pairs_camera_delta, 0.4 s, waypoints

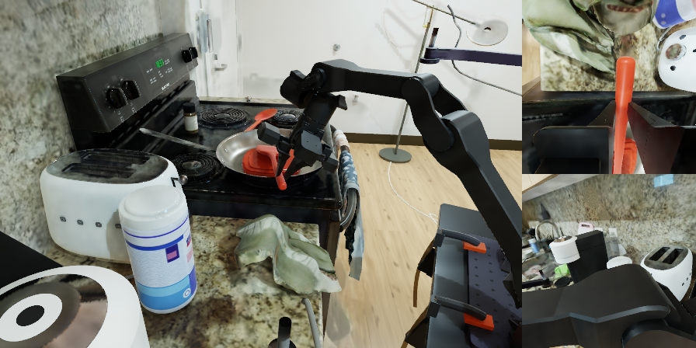R 48 3 769, -44 82 35, -89 -38 -23, 10. Camera 519, 0 -87 -49

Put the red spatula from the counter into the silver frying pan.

position x=+0 y=+5 z=+4 rotation rx=+0.2 ry=+0.4 rz=-1.0 grip=-10
